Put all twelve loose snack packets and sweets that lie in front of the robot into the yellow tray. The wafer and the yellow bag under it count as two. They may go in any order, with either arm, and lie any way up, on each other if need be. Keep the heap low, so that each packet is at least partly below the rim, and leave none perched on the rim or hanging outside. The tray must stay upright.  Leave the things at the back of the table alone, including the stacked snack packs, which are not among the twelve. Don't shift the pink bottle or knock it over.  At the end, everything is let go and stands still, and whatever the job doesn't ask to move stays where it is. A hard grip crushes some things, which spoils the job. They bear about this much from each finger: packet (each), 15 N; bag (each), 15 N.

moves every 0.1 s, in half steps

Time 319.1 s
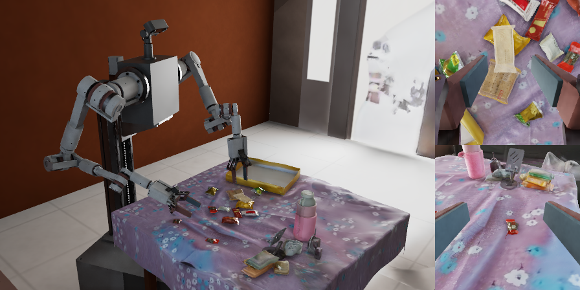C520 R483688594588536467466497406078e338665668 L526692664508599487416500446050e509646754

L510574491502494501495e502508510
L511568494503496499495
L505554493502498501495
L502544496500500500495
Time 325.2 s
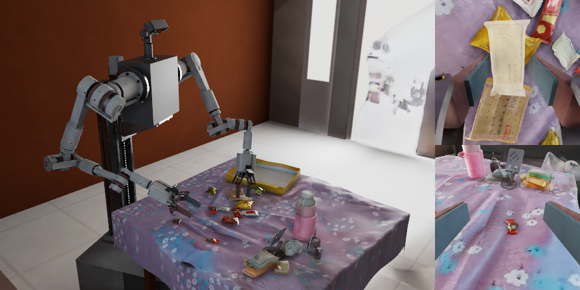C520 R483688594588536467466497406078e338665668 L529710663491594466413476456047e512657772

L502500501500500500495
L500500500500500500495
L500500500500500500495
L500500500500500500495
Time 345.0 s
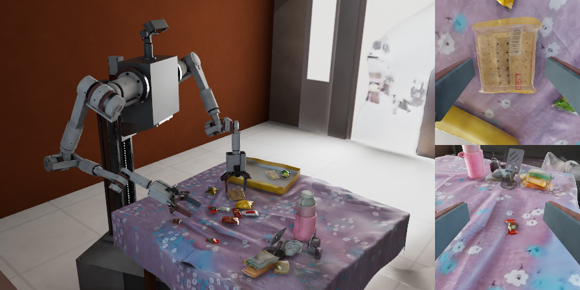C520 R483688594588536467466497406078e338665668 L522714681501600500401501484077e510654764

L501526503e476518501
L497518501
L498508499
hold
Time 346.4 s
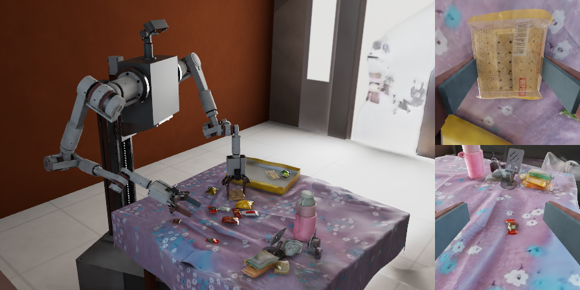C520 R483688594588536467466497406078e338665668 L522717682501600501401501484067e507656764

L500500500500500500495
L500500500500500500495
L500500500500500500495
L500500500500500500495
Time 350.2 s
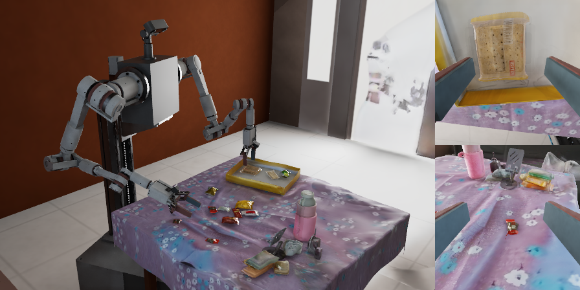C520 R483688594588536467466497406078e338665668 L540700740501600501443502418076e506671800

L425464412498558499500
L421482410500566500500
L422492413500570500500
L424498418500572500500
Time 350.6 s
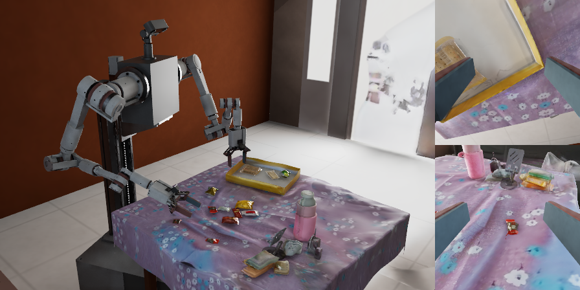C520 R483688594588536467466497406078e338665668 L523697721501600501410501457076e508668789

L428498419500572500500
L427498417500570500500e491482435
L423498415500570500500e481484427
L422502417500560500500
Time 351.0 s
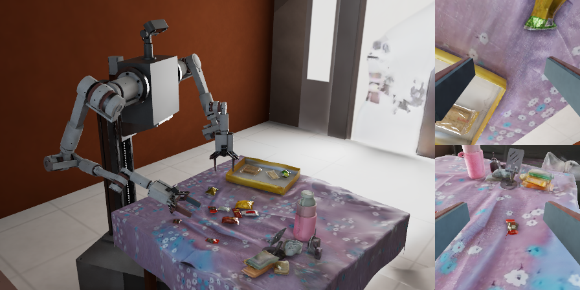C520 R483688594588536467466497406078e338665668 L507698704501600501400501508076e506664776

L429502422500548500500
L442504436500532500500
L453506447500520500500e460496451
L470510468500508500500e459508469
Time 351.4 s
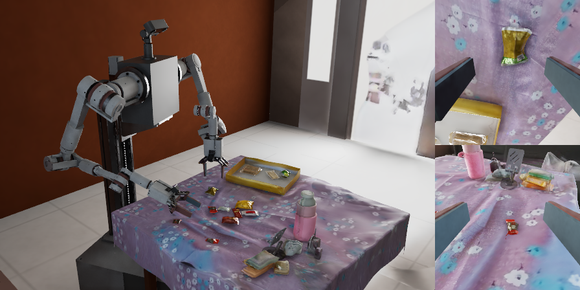C520 R483688594588536467466497406078e338665668 L495699690501600500405501531076e502661766

L479514482
L492508494
hold
hold
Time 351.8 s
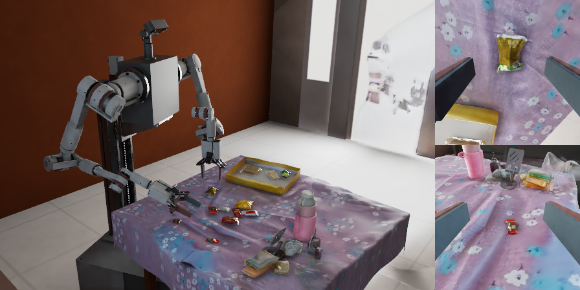C520 R483688594588536467466497406078e338665668 L494700689501600500405500530076e500662765

hold
L499514502500504500495
L498526504500506500495
L499544506500506500495
L499558506500506500490e470530520
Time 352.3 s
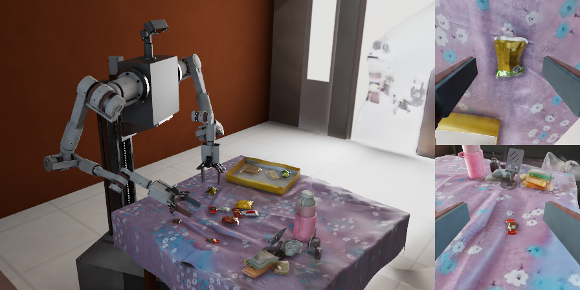C520 R483688594588536467466497406078e338665668 L493707689501600500406501534071e499664767

L499554506502504501490e461530514
L496542505502500501490
L499528502500500500490
L502516501500500500490
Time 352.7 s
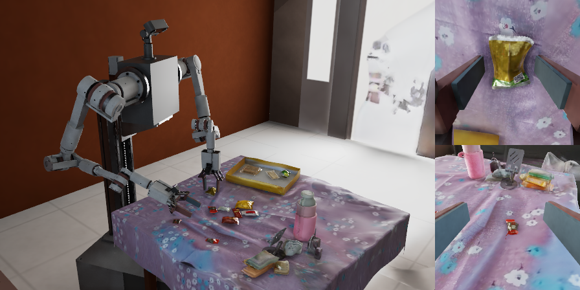C520 R483688594588536467466497406078e338665668 L493714690501600500406501535056e494668769

L499508502500500500490e475510498
L500502500500500500494e476510496
L496500498
hold
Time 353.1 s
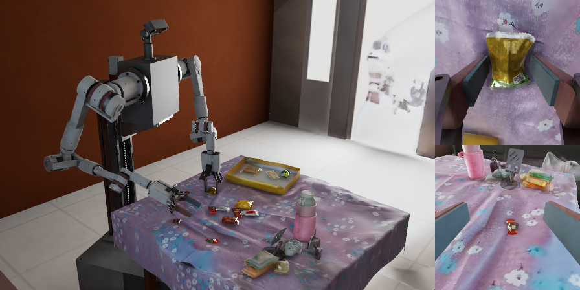C520 R483688594588536467466497406078e338665668 L493716690501600501406501535048e491669770

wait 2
L500500500500500500495
L500500500500500500495
L500500500500500500495
L500500500500500500495
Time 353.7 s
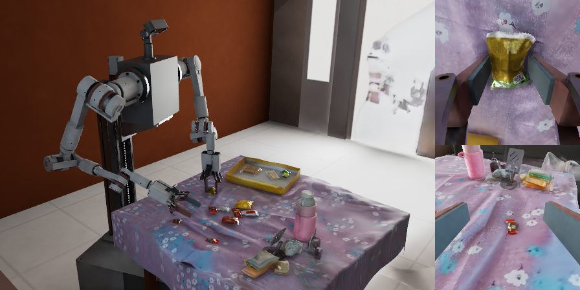C520 R483688594588536467466497406078e338665668 L493716690501600501406501535043e491669770

L500500500500500500495
L500500500500500500495
L500500500500500500495
L500500500500500500495
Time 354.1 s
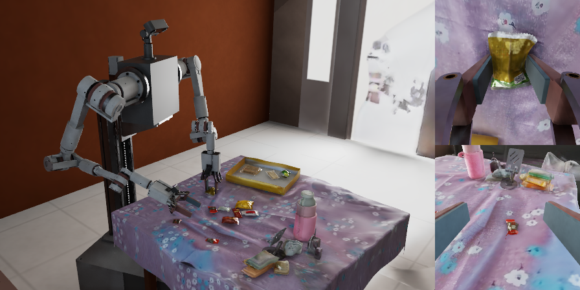C520 R483688594588536467466497406078e338665668 L493716690501600501406501535039e491669770

L500500500500500500495
L500500500500500500508
hold
hold
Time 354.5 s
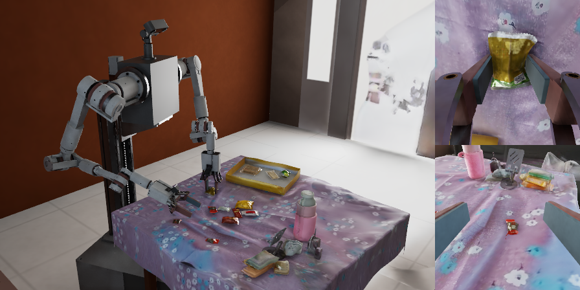C520 R483688594588536467466497406078e338665668 L493716690501600501406501535039e492669769

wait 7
L500484500
L500466500
L518440503500496500500
L536422507500492500500e509480473
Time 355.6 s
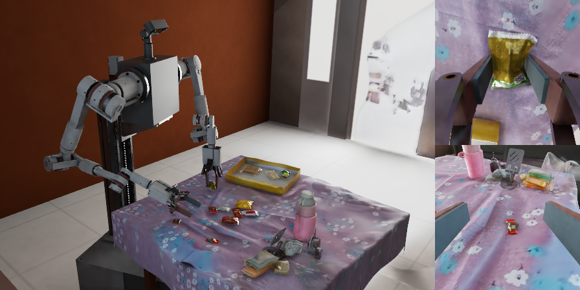C520 R483688594588536467466497406078e338665668 L496707691500600501406500533039e493667767

L581434515498486499500e529478488
L614454524498480499500
L632474532500474500500
L635488531500470500500
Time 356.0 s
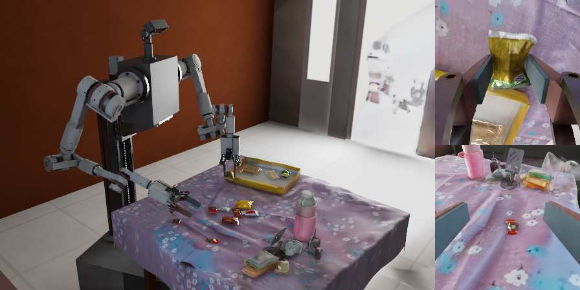C520 R483688594588536467466497406078e338665668 L519698696500600500402500518039e502662768

L636494534501468498500e575468534
L631496534500468500500e578462537
L639494537501468498500
L637496536501468498500
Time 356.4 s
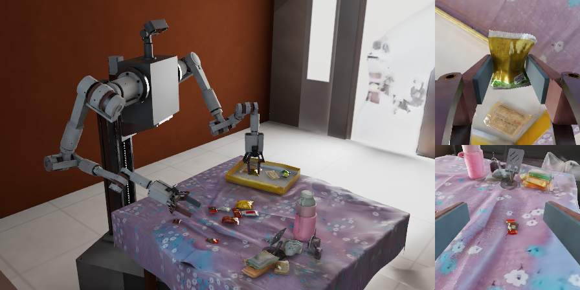C520 R483688594588536467466497406078e338665668 L547697703501600501400501494039e516655774

L633502535500470500500
L631506534500472500500e562448524
L609520529500480500500e553454523
L597530528503484499500
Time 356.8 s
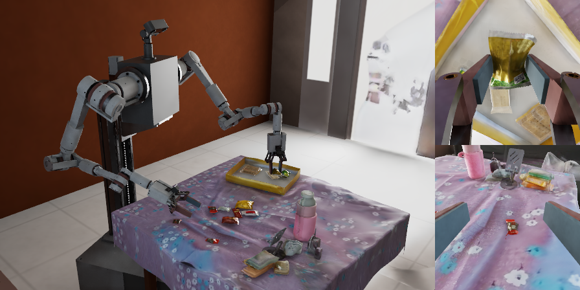C520 R483688594588536467466497406078e338665668 L573700709501600501403501477039e526646778

L556544517502490501500
L524554510500494500500
L508544506
L500530504
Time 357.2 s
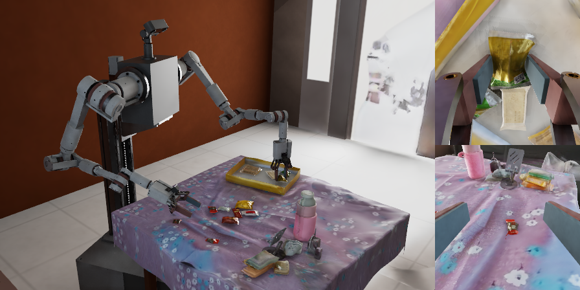C520 R483688594588536467466497406078e338665668 L578709710501600500404501473039e527646779

L500514500e508496508
Le508492506
hold
hold
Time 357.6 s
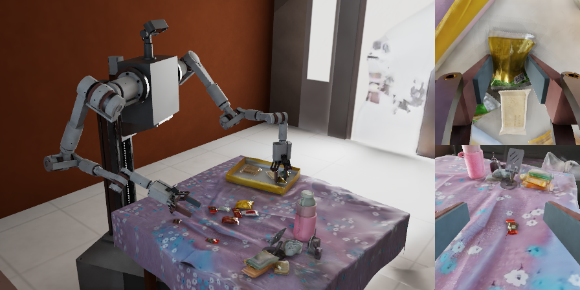C520 R483688594588536467466497406078e338665668 L578711711500600500404500473039e528646780

hold
L501498503500500500536
L500496500500500500536
L500482500500500500525
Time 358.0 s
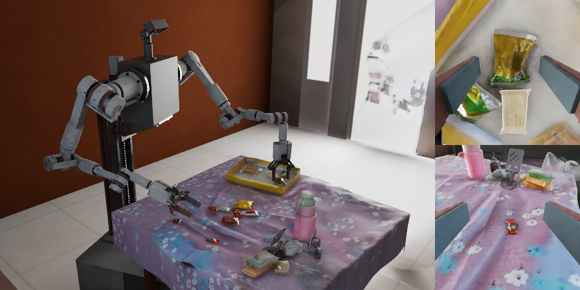C520 R483688594588536467466497406078e338665668 L578710711500600500404500473070e528645780

L500466500500500500507
L483448480498492499500
L463436458498482499500
L435452427494464499500e481500462
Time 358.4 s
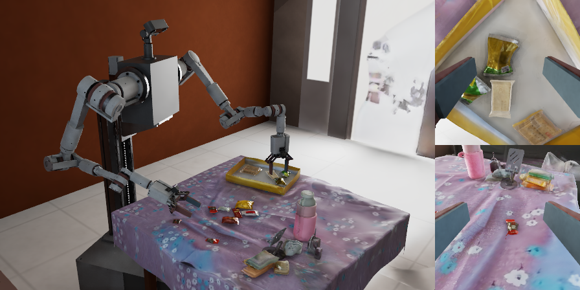C520 R483688594588536467466497406078e338665668 L573700705501600500408501461074e526644776

L415472409490450498500e465514455
L406488404488442497500
L403500400487434499500
L400502399487434499500
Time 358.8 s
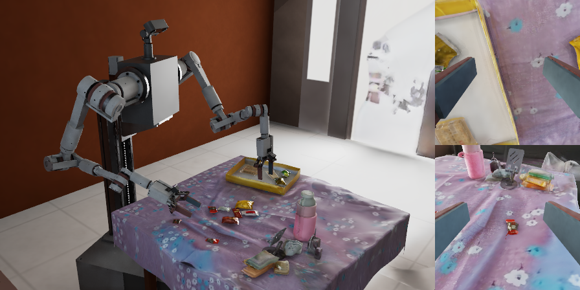C520 R483688594588536467466497406078e338665668 L554697685506600492437498422074e515649764

L401502401487436499500e445512451
L404504405489444500500e460500457
L416504417492456499500
L430506429494472498500
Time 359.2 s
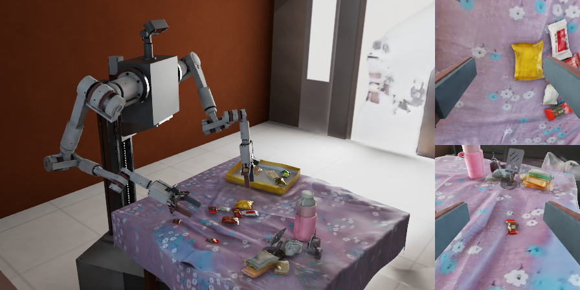C520 R483688594588536467466497406078e338665668 L535698665511599487472491404074e506649755

L445508444498486499500e521464481
L470510468500494500500
L490514483
L495510491
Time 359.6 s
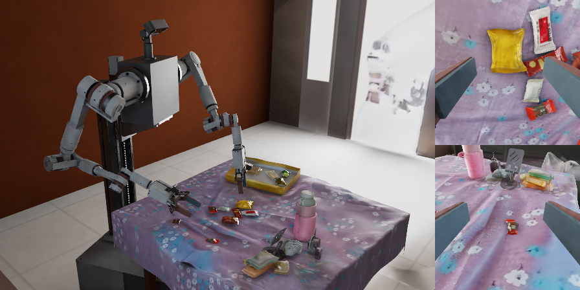C520 R483688594588536467466497406078e338665668 L529700658511598487477490403074e508645752

hold
hold
hold
L504512502500500500495
L506526502500502500495
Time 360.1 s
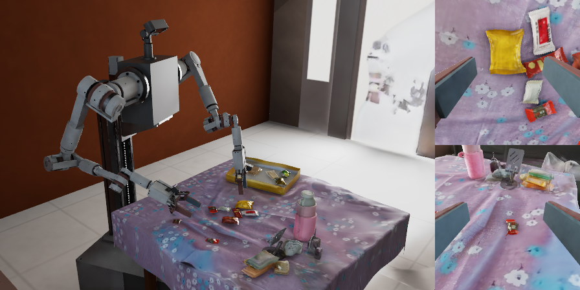C520 R483688594588536467466497406078e338665668 L529701658512598487476490403072e508645752

L508546501500504500495
L511560500500504500495
L507552499500502500495
L505542498500500500495
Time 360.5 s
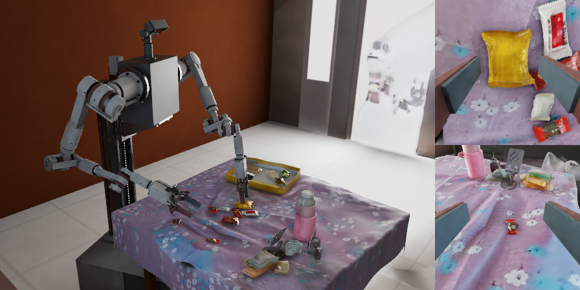C520 R483688594588536467466497406078e338665668 L531712657511598486475489404065e508647753

L503528499502500501495
L501518498502500501495e485506494
L501510498500500500495e486508496
L498504499500500500495
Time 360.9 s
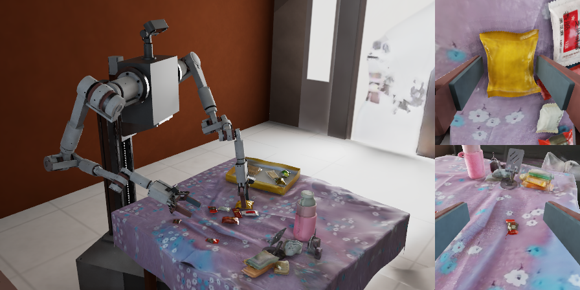C520 R483688594588536467466497406078e338665668 L532716658511599487475491404060e506648753

L499500502500500500495
L499500502500500500495
L500500500500500500495
L500500500500500500495
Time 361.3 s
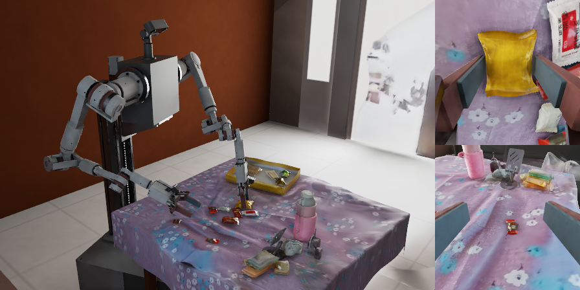C520 R483688594588536467466497406078e338665668 L532716658511598487475490404053e506648753

L500500500500500500495
L500500500500500500495
L500500500500500500495
L500500500500500500495
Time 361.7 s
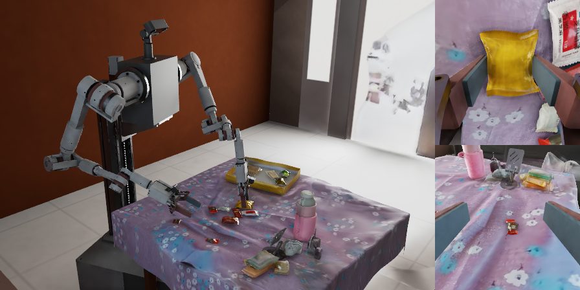C520 R483688594588536467466497406078e338665668 L532716658512598487475490404049e506648753

L500500500500500500495
L500500500500500500495
L499486502500500500507
L497470503
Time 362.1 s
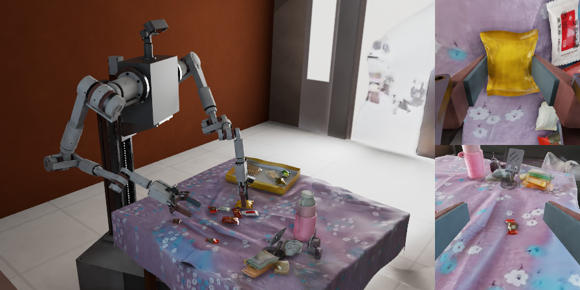C520 R483688594588536467466497406078e338665668 L532714658512598487474490404048e506648754

L498446519
L503428534502498501500
L521436568503496503500
L536450600505494504500
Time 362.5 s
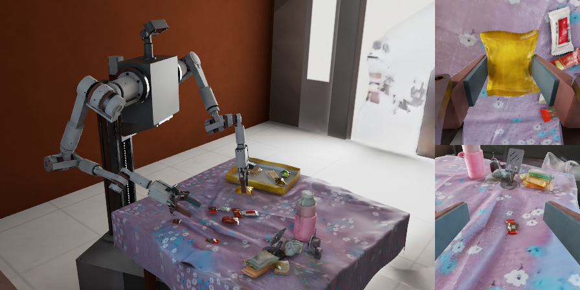C520 R483688594588536467466497406078e338665668 L533701669510599489476492403048e511649759

L548468616507492505500
L552488618508492508500
L553494620506492507500
L553496620507492505500
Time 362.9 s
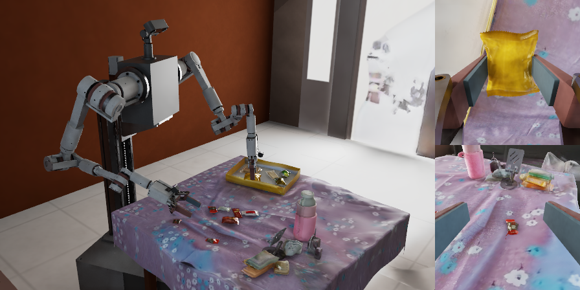C520 R483688594588536467466497406078e338665668 L544697694506600495482496402048e518653774

L550506617508492506500
L549510614506492507500
L541526593505494504500
L533540577506496502500
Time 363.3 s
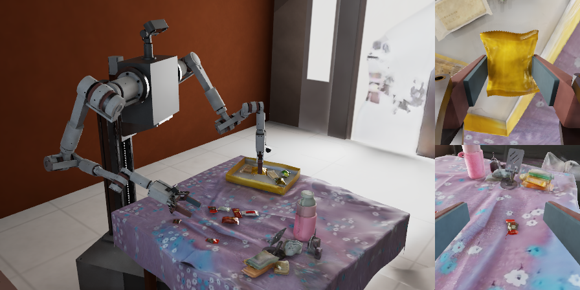C520 R483688594588536467466497406078e338665668 L553701716502600500487500401048e522656789

L519548547
L508552521501498503500
L501542509
L498526504
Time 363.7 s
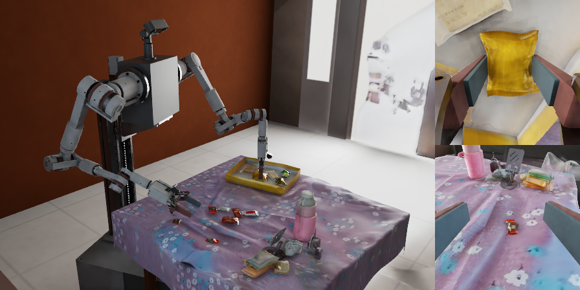C520 R483688594588536467466497406078e338665668 L555710720500600500488500401048e521659794

L499512502
hold
hold
hold
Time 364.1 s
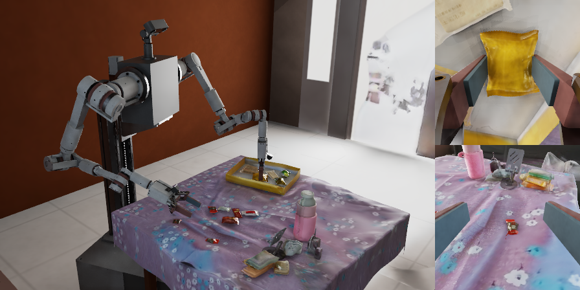C520 R483688594588536467466497406078e338665668 L555711720500600500488500401048e520659794

R502502505504498502495 L500498500500500500520
R507504509507496503495 L500496500500500500520
R517508516516490504490 L500482500500500500514
R525510524521484507490 L500468500
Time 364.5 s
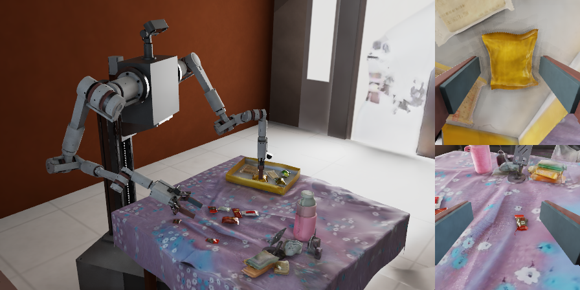C520 R485690598588542476472505404070e342669664 L555709721500600501488501401067e521659794

R532510527528478512490 L505438504
R536510533533474514490 L505414509
R536502528533474519490 L522414544
R533502529533472525493 L535426582
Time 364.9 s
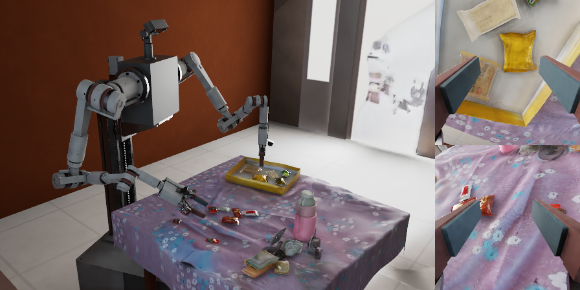C520 R491694607582557507489528405057e356678645 L557693727500600500487500401067e525655796

R533496525528472527500 L545454610
R529496523526472531500 L547480620e505506580
R529492523523472534500 L548486627e501506585
R530490521517474536500 L545486624
